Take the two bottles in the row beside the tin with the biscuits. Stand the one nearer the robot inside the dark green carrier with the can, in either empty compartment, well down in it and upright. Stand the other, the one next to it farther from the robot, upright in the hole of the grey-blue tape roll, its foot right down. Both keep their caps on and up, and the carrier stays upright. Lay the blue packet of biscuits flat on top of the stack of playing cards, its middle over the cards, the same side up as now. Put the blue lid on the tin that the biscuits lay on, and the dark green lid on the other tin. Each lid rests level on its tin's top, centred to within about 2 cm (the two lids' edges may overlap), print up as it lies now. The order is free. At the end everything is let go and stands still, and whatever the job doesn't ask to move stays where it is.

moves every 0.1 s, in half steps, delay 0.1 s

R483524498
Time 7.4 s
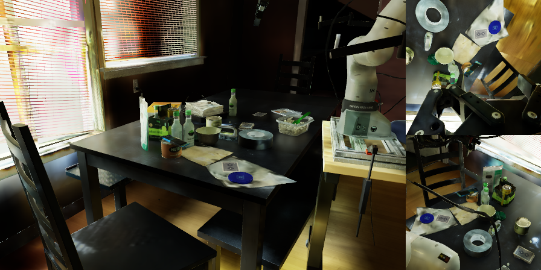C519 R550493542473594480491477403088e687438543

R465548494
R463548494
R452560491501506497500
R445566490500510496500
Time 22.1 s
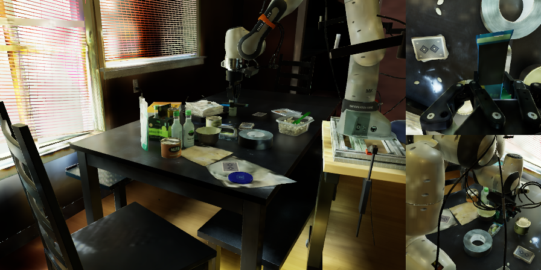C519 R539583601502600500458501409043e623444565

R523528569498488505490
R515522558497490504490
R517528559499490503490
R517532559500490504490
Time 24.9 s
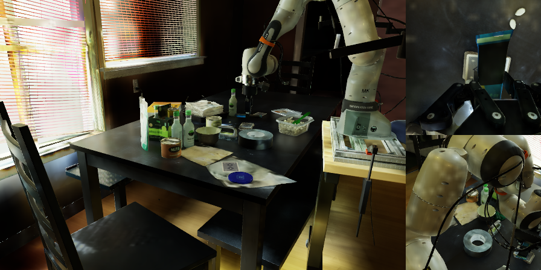C519 R562606632501600500474500403043e620453582

R496502500
hold
hold
hold
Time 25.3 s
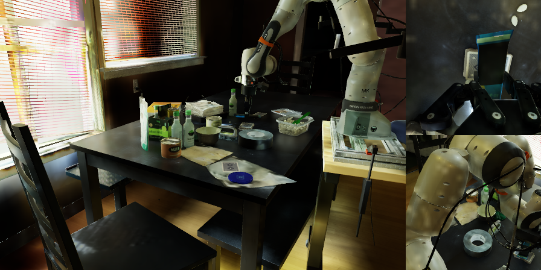C519 R561606633500600500474500403043e619454583

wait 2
R503514501
R502528504
R502536504
R500532504
R497530504
R497526504
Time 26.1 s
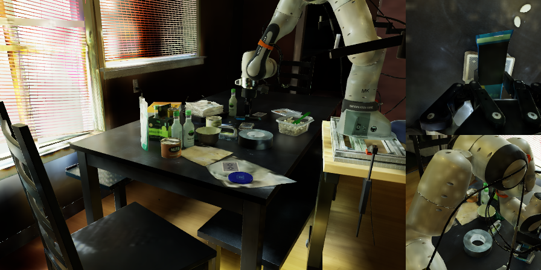C519 R561610633500600499474499403043e618456585

R497524504
R499522503
R499522503
R498522501
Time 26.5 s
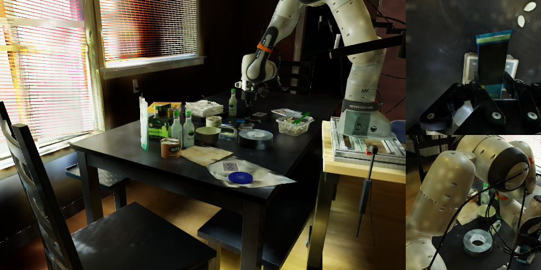C519 R562613633500600499474499403043e616458586

R498518501
R496512502
R496508502
R496504502
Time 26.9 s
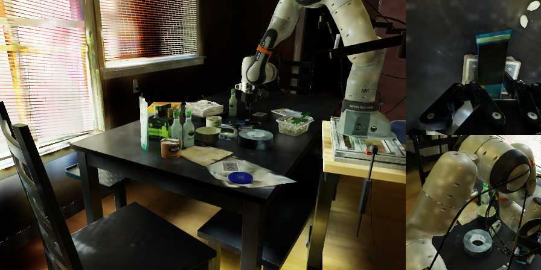C519 R562616633501600499474499403043e615460587

hold
R498502501500500500519
R498502501500500500519
R498500501500500500519
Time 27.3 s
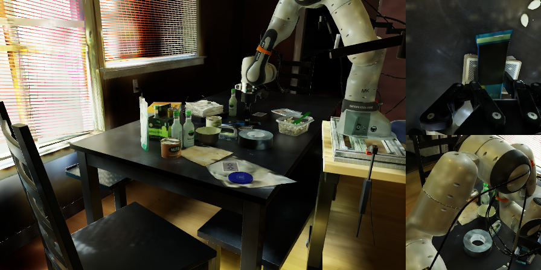C519 R561616633500600499474499403047e615460587

R500500500500500500512
hold
hold
hold
